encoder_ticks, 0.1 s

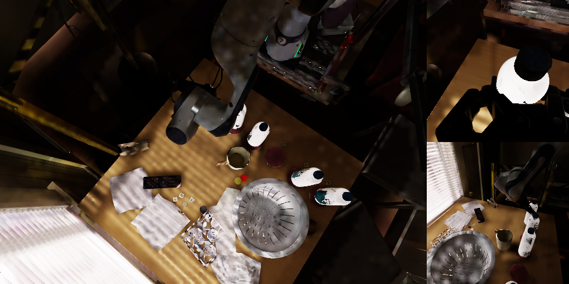R joints 5 35 -15 -114 -12 103 -19, 376 -142 134, -73 -19 -65, -28 96 3, 63. Camera 707 116 1009, -19 -14 -97, -56 83 -1
2100,2452,1879,755,1912,3219,1828,63

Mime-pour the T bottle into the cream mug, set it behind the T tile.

2109,2421,1873,720,1890,3247,1838,23
